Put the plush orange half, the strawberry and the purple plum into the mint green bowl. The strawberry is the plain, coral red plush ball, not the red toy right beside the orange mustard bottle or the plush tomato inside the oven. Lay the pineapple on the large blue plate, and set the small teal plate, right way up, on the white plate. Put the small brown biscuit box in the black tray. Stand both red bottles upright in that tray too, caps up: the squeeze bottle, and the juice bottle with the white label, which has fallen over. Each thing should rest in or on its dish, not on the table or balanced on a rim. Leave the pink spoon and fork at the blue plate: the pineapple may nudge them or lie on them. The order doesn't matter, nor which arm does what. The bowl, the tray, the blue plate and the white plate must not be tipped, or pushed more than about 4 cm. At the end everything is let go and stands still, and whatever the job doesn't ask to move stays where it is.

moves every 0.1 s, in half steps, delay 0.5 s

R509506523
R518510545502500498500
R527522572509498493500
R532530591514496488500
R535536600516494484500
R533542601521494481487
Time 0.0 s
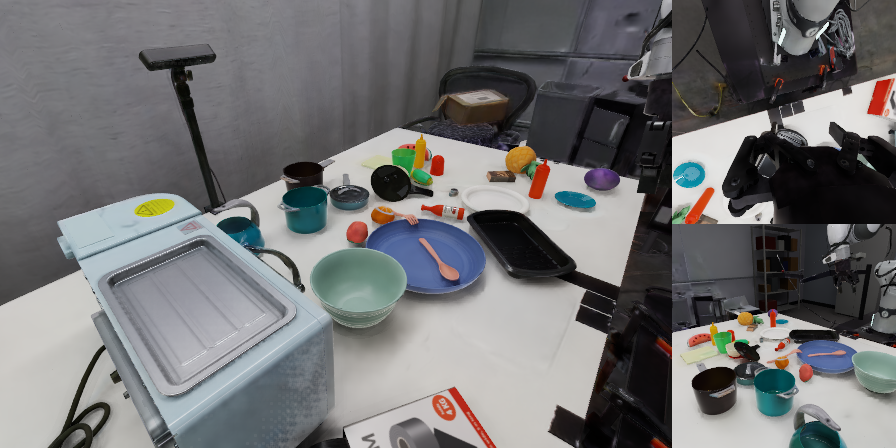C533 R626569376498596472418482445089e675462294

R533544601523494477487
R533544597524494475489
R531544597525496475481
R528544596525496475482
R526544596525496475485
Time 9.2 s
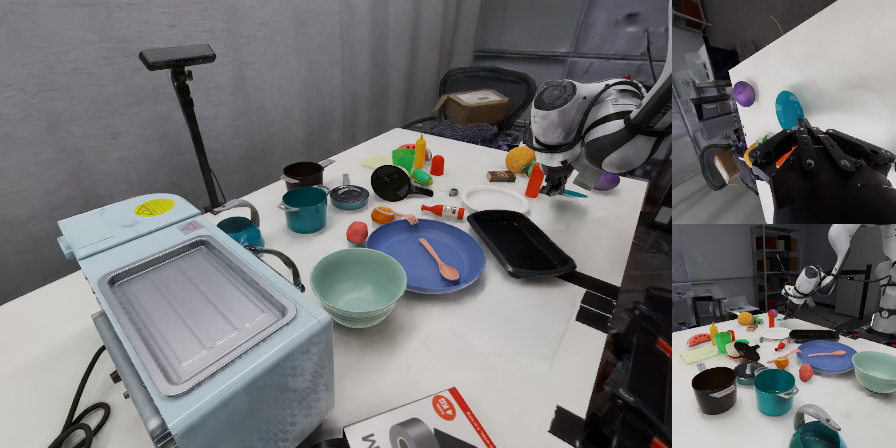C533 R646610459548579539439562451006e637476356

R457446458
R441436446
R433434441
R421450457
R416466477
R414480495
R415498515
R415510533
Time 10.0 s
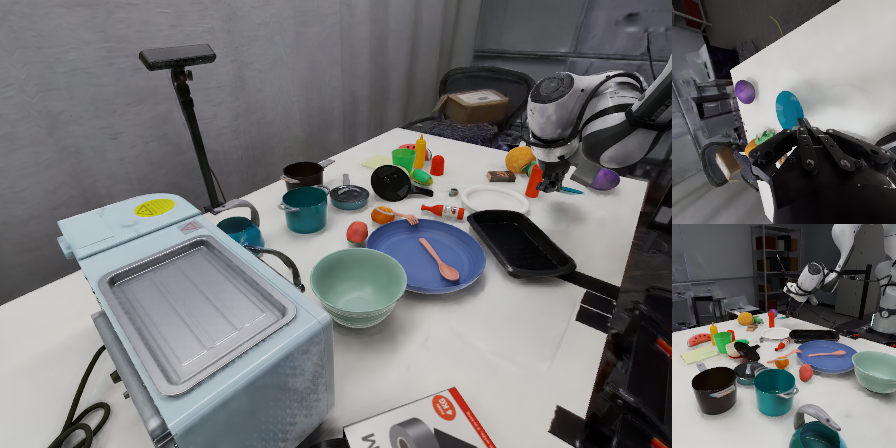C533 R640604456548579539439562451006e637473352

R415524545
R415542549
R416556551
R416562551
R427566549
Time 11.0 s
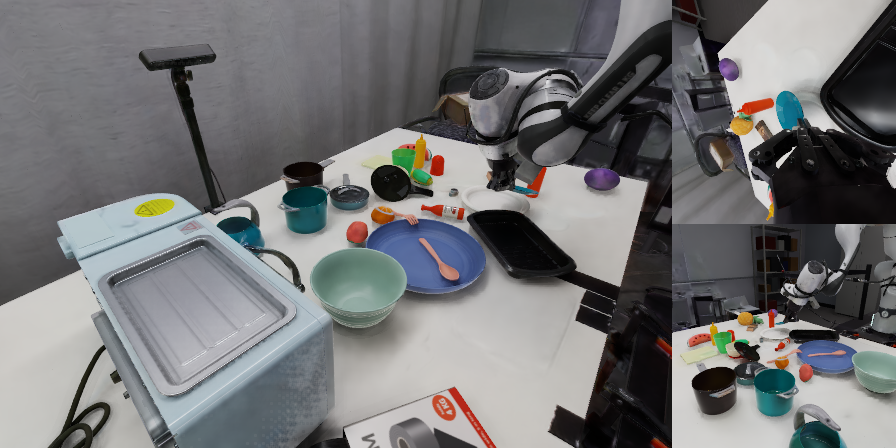C533 R610605457546580539438560449006e627478353

R484528516504506499495
R488526513504504499495
R489532511
R489534509
R489534509
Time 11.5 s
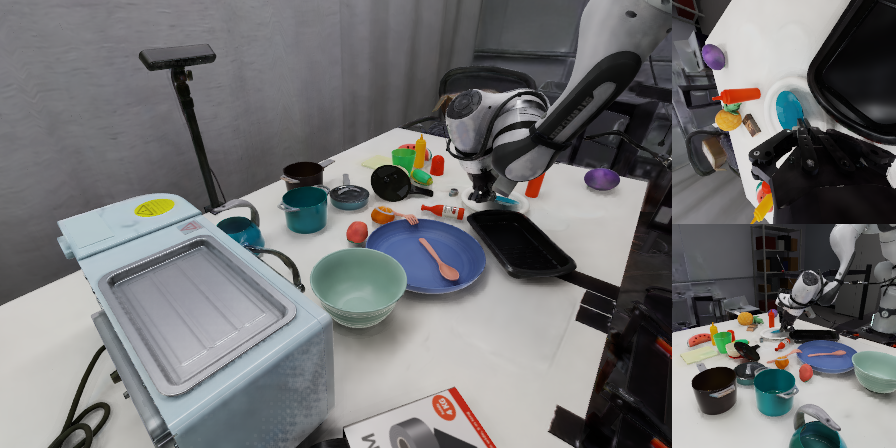C533 R603614461547580538439560448006e621485359

R489536509
R489536509
R489536509
R489536509
R489536509
R491534509504502501514
R492532511
R494530511504502501512
R494520517
R491510519
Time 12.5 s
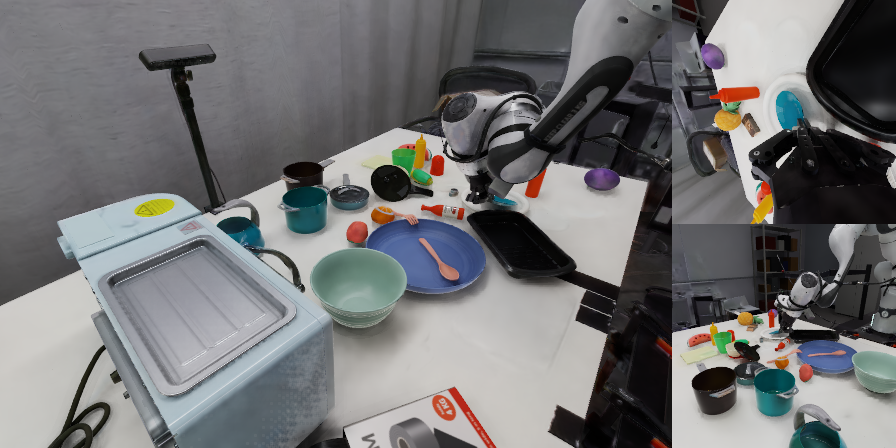C533 R602615461548579538439561449006e620487360

R491506519
R491506519
R492508517
R492508517
R494508517
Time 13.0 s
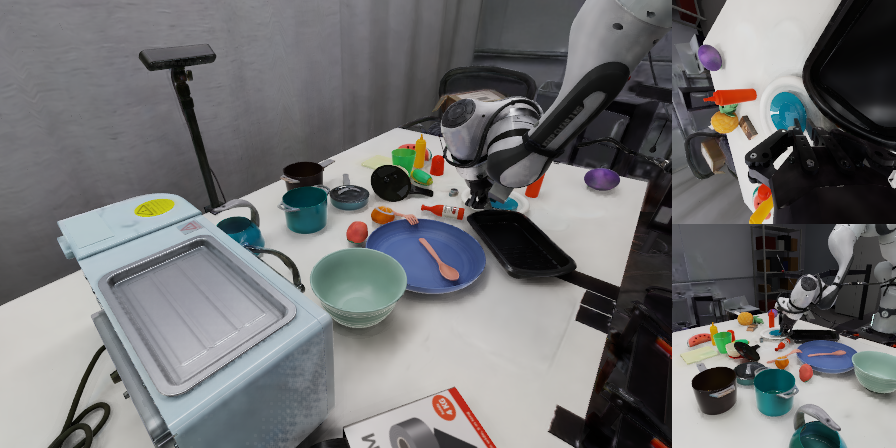C533 R603618461548579537440561449018e620488361

R494508515
R492508511
R493506507
R496502503
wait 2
R502496500
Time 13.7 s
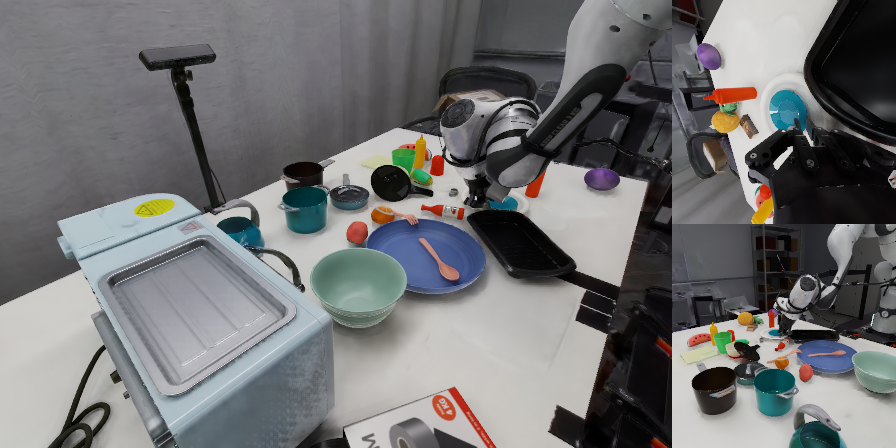C533 R602618463548579538439561450018e619489362

hold
hold
hold
hold
hold
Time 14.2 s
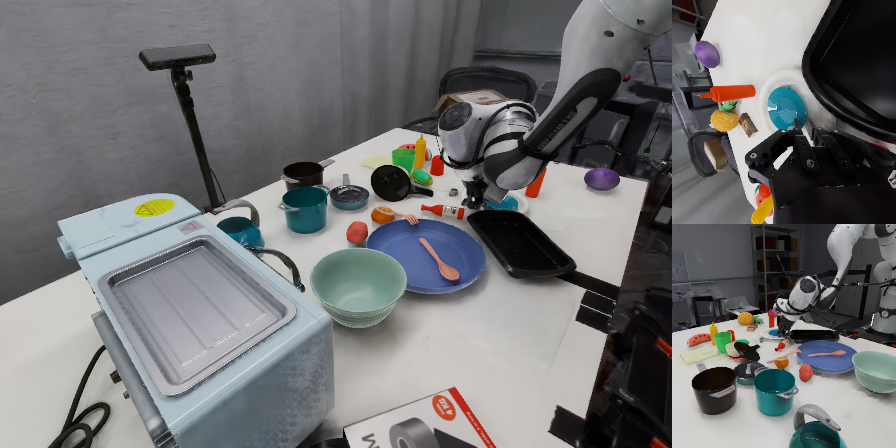C533 R601619463548579539439562451018e618490362

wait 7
R491476489
R481452479
R490428499494496499500
R506412517488490498500
R531420536480482499507
R547436553474474501507
R544460546474476501505
R539476554471472504518
R531484557471468506518
R520490549475470505515
